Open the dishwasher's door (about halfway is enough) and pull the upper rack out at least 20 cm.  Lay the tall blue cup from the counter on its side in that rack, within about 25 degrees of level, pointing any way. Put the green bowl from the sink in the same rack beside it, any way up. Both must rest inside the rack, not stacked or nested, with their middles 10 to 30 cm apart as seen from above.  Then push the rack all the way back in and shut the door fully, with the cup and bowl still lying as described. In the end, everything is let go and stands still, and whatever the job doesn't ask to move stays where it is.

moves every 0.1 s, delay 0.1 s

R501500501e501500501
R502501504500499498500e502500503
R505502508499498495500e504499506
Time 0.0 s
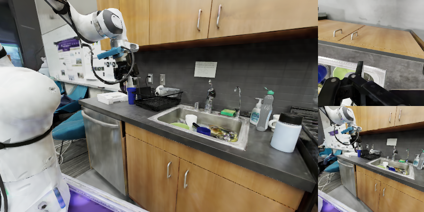C516 R462526418517598492414519548089e410435313

R509504514499497492500e507498511
R511505522499495488500e510498516
R512507530500494485500e513498521
R511508537501493483500e515498526
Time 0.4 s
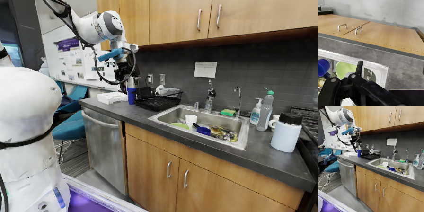C516 R465527422527596492414528543089e411434316

R509509544502491482500e516498530
R506509551503489481500e516499534
R501511559504487480500e515500539
R494512565505484480500e513502543
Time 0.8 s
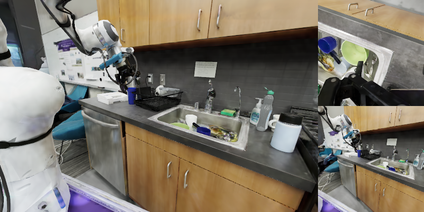C516 R466530435546589499417544534089e415434324

R485515571507481480500e511504546
R475518575508479481500e508506548
R463522576509476483500e504508549
R451526576509474485500e501510551
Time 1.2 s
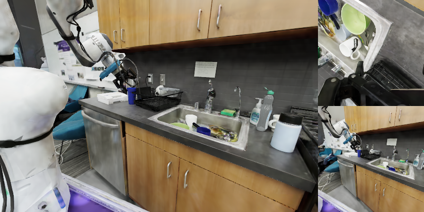C516 R459534456561577517421558519089e417435336

R440531573509471487500e497513551
R428536568508470489500e492515550
R419541560507468492500e488517549
R412545551506467494500e484519547
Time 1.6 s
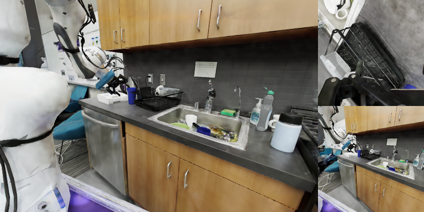C516 R439544475561567542426567499089e415439349

R410549541505467495500e480520544
R409552530503467496500e478522541
R410555520501468498500e476523538
R414556510499469499500e475523535
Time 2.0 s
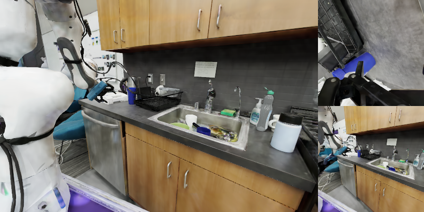C516 R413558484547563561432571479089e411443360

R420555501497471500500e474523531
R427553494496473500500e475522527
R436550489495476500500e475521523
R445545486495478500500e477519519
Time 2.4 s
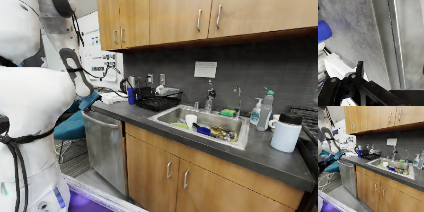C516 R386576482525566571444570455089e403450369

R455539486495481500500e479517515
R464532487496484500500e482515512
R474524490497488500500e486512509
R483516494498492500500e490508506
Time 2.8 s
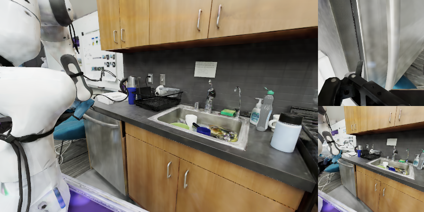C516 R374587477514569571453568443089e398454373

R491508498499496500500e494505503
R497503500
hold
hold
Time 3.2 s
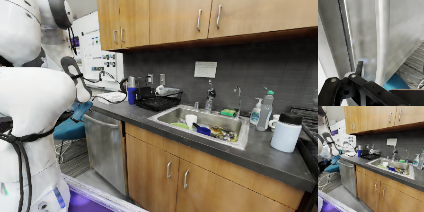C516 R371590476511570571456567440089e396456374

hold
hold
hold
hold
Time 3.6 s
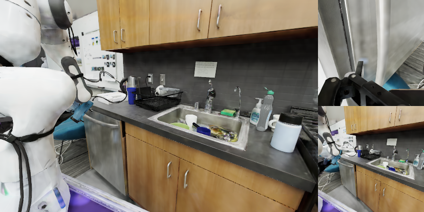C516 R371590476511570571456567440089e396456374

hold
hold
hold
hold
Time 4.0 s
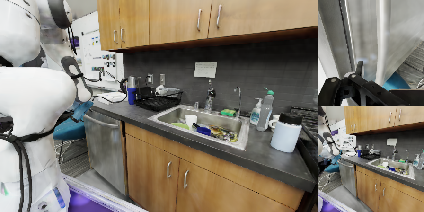C516 R371590476510570571456567440089e396456374

hold
R501510511500500500468
R503521522500500500468
R503530530500500500471
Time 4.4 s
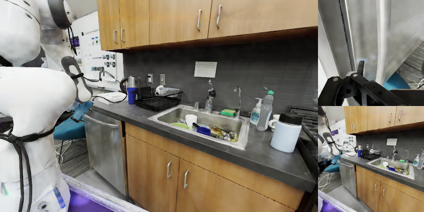C516 R371590478510570571456567441076e395458376

R504536534499500500481
R504536534499500501491
R503532531
R502527527
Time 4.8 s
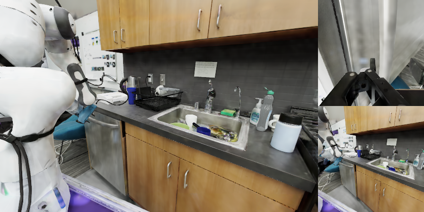C516 R373600486511569571457568441056e394465382

R500521521
R499516517
R498513514
R499510512
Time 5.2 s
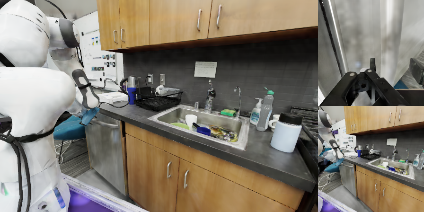C516 R373605491511570571457568440056e394471387

R500509511
R500509510
R500507507
R500507507
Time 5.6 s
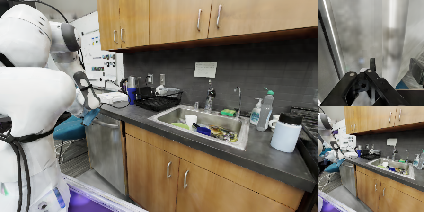C516 R373607494510569571456568441056e393474389

R500507506
R500506505
R501504503
R501503502
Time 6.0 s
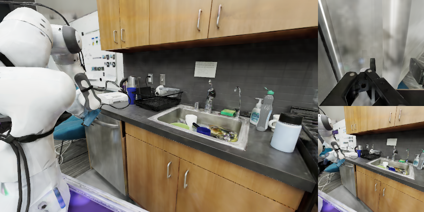C516 R373608495510569571456567441056e393476390

hold
R500501501499500501460
R500501500499500501460
R500501500499500500460
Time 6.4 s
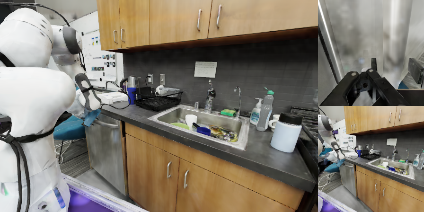C516 R373609496510570571456567441043e394476390

R500501500499500500460
R499502499499499499465
R499502499499499499465
R499502498499499499465
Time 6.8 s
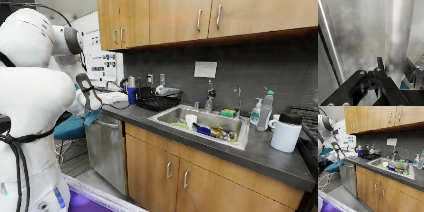C516 R373608496510570571455567440036e395476391

R499502498
R499502499
R499502499
R499502498
R499502499
R499502499
R499502499
R499502499
R499502499
R499502499
R499502499
R499502499
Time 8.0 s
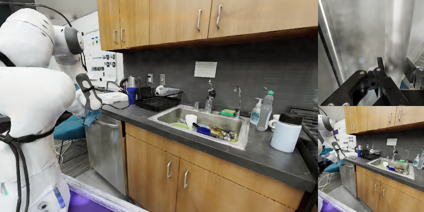C516 R373608496510570571456567440036e395476391

R499502499
R500502499
R500502499
R499502499
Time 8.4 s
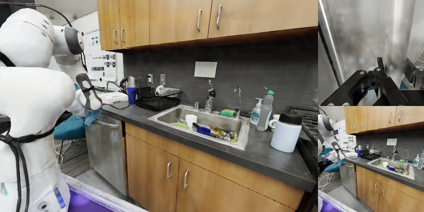C516 R373608496510570571456567440036e395476391

R499502499
R498502496
R496502494
R493503490
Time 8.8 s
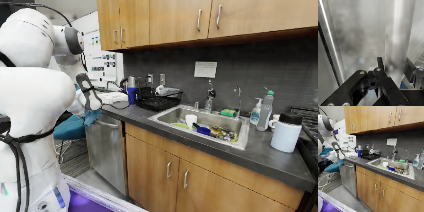C516 R373608496510570571456567440036e395476391

R490504486
R486506481
R482507476
R478509470
R474511464
R469512458500500500490
R466514454501500500490
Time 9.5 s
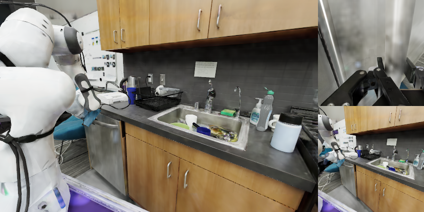C516 R373609495511569571457568441036e394476390

R464515451
R463517449501499501490
R462518448500499501490
R461519448500499502490
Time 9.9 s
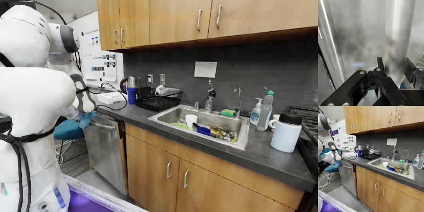C516 R369610490514566574459572444036e391475388

R461521447500499502490
R460522446
R459524445499499503490
R459525445499500503490
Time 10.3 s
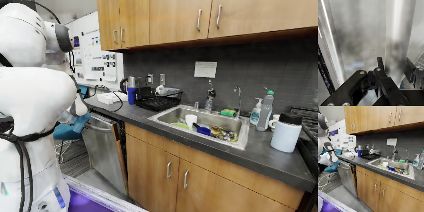C516 R363612482516563576462575446036e386474386

R458527444500500503490
R458529444501500503490
R459530445502500503490
R460531446502500503490
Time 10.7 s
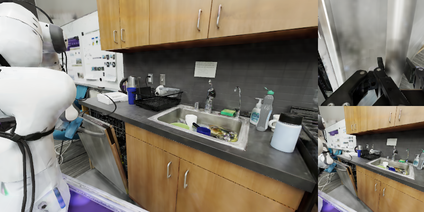C516 R355617472517560578465578447035e380475383

R462531448502500503490
R464532451502501503490
R466531454503501503490
R468531457503501503490
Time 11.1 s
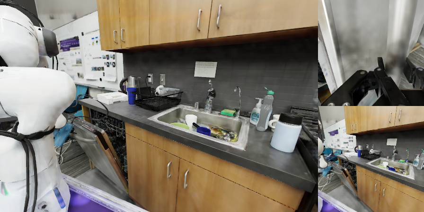C516 R347623460519558579468580449035e373479381

R470531460504501503490
R472531462504502503490
R474531464505502503490
R475531466505502503490
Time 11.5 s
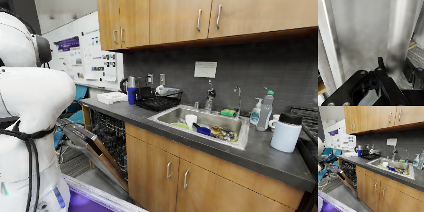C516 R340630451519556581470582451034e367484379

R476531468505502503490
R477531469505502503490
R478531470506502503490
R479531472506502503490
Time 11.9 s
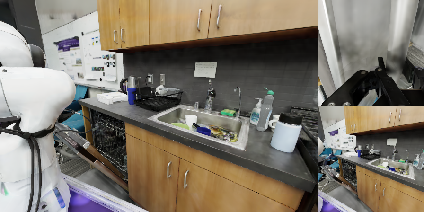C516 R333639441520552583473584453033e360493376

R480531473507503503490
R481531474507503503490
R482531475507503503490
R483532476507503503490
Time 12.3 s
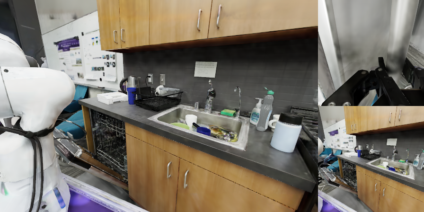C516 R328646434521549584475586456032e354502373

R483532477507503502490
R484532478507503502490
R485532479508502502490
R485532479508502501490
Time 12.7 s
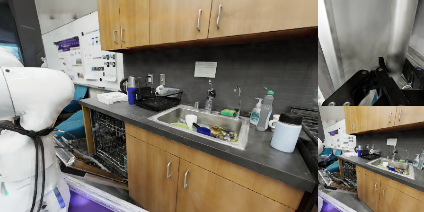C516 R322656427522546586476588459031e350514369

R486532480508502501490
R488530482507502501490
R491523487506502501490
R493519490506503501490
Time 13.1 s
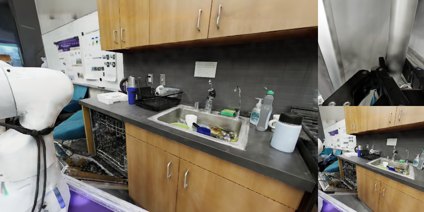C516 R317667420522542588478590462031e347527363

R496514493506503501490
R497511494506503501490
R498509496506502501490
R499506497506502501490
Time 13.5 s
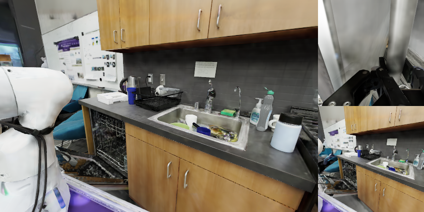C516 R315672418523541589479591464030e347535360

R500502499506502501490
R501501500506502502490e496511486
R501500500505502502490e496510485
R501500500506502502490
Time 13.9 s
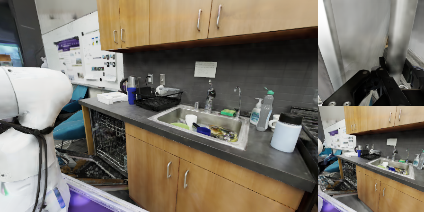C516 R314675416523539589480591465030e347539358

R500501499506502501490
R501500500505501502490
R501498501505501502490
R502495502505501502490
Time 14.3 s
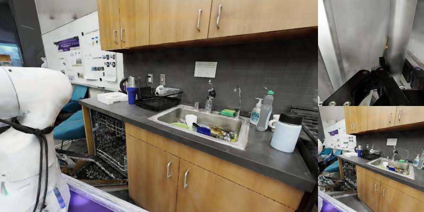C516 R313677415524539589480592466030e347542356

R503493503505501502490
R503492504505501502519
R504491504505501502519
R504491504505501502519
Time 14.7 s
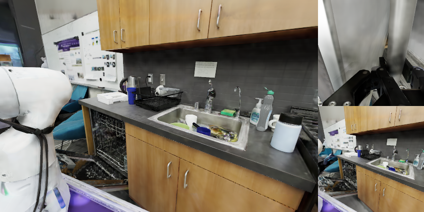C516 R314678415525538589480592466037e347543355

R500491504504500502511
R496492503503499503500
R495492503502499503500
R496493503
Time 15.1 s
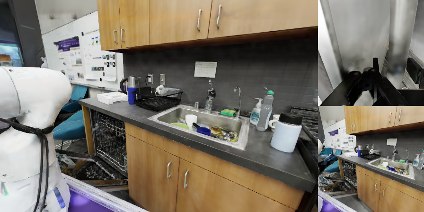C516 R315677415525536590479593469049e347543354

R497493503
R497494503
R498494503
R498495503
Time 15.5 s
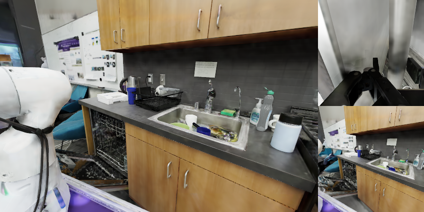C516 R314676415525536590477593470048e346543354

R499497502
hold
hold
hold
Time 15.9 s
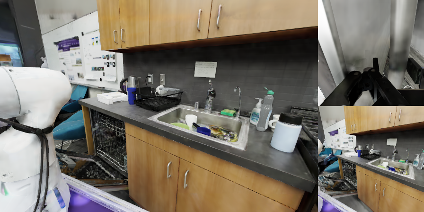C516 R314675416524535590478593470048e346542354

R500502500
R500502500
R500502500
R500502500
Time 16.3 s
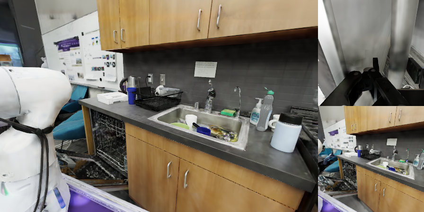C516 R314675416524535591478593470048e346541354

R500502500
R500502500
R500502500
R500502500
R500502500
R500502500
R500502499
R498499491
R497495483
R493490470
R491485458
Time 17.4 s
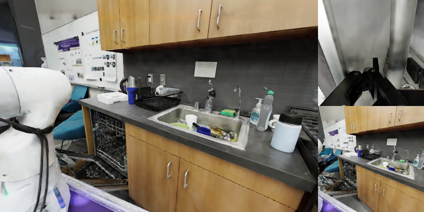C516 R313675415523536590478592468048e345540354

R490481452
R491467451502501499520
R494454453502502499520e482456478
R499439466502502499517e483440485
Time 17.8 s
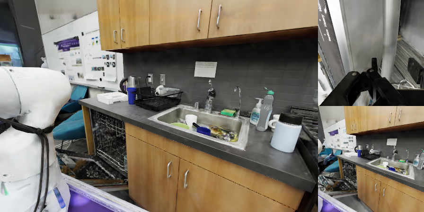C516 R308669403523537590477592468061e343533351

R502428479502502499508
R505421488
R509419493
R511419493
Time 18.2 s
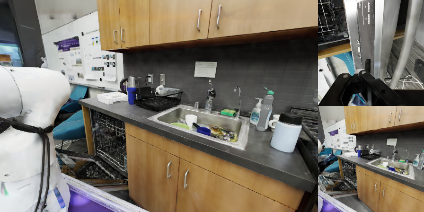C516 R305649400522535591477593470069e340517350

R512421492
R511422490
R510422490499502498500
R509444489498501497500
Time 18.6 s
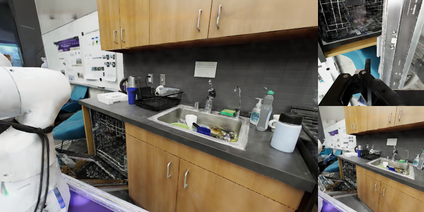C516 R306630401523535591476593471069e342500351

R508465490498501497500
R508484490498501496500
R506497490498501496500
R503502490498502497500
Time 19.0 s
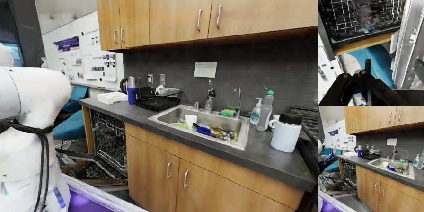C516 R308618400522534591476593471069e345488351

R501503490498502497500
R498502492499501498500
R497501495
R496500498
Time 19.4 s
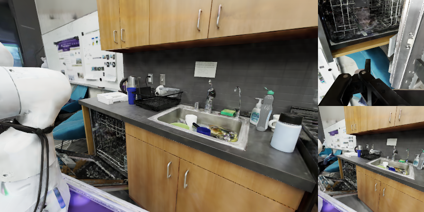C516 R309619398524536590478592469069e345487351

R497500500
R497500501
R497500501
R498500501
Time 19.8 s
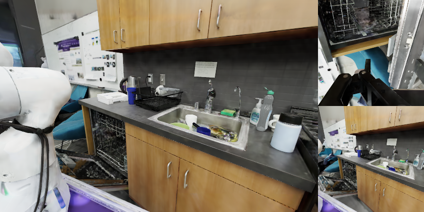C516 R308618398524536590478592469069e345487350

hold
R501501502
R501502502
R501502501
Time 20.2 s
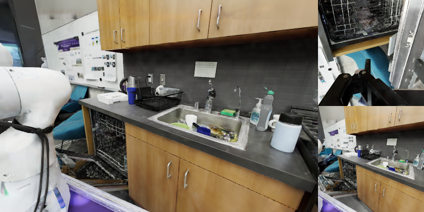C516 R308618398524535590478593470069e345488350

hold
hold
hold
hold
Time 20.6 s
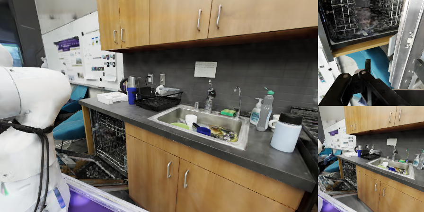C516 R308619398524535591478593470069e345488350

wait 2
R502502516500501501500e502501507
R511508557500503502500e508506525
R530516615500506504500e519512549
R526518603499505504500e519511547
R555524644498506504500e532517567
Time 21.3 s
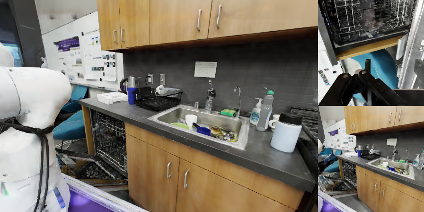C516 R314619420528532590475593475069e348490357

R542521600497503503500e525513550
R575521633498503502500e539517561
R556517592e530513544
R599517621497501499500e546517556
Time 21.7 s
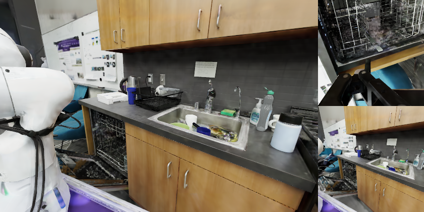C516 R334622457534532589472593477069e357493373

R574515583497500499500e536513541
R616515601496501496500e551516549
R584514566496500497500e538513535
R614513572494501495500e549514538
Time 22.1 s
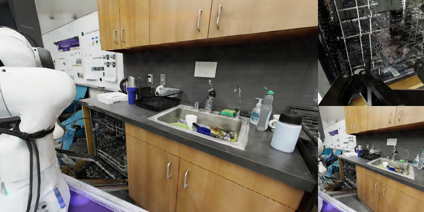C516 R365623487538531587474594478069e369497385

R623513563493501494500e552514535
R592512543494499495500e540511526
R572512528494499497500e533509520
R532513510495498499500e518506511
